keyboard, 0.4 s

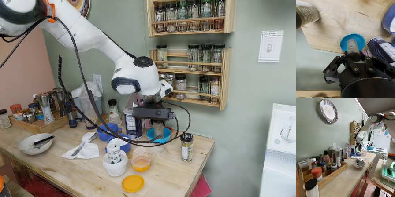R 20 435 832, 13 90 41, -95 0 30, 50. Camera 528, -2 35 94, 100 7 0

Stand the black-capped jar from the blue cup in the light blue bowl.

> f4 x34
